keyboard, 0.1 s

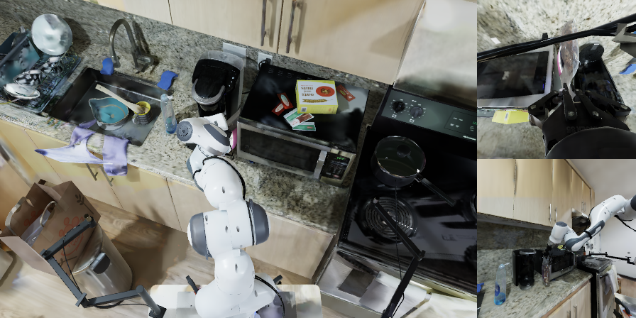R -56 1367 995, 36 73 58, -85 1 52, 9. Camera 1617, 0 85 53, 100 0 0

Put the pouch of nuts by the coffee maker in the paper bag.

> a7 r7 s9 k1 j1 x9
